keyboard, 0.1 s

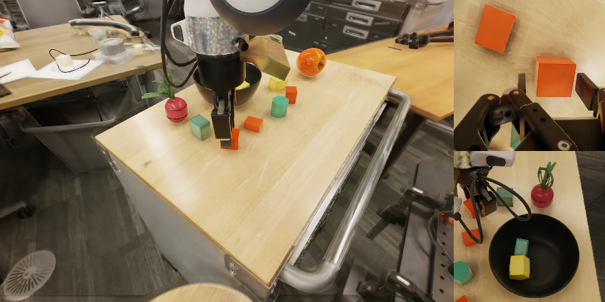R -5 289 343, 5 100 -1, -8 0 -100, 58. Camera 313, -2 70 71, 100 2 0

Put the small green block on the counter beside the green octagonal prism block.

-
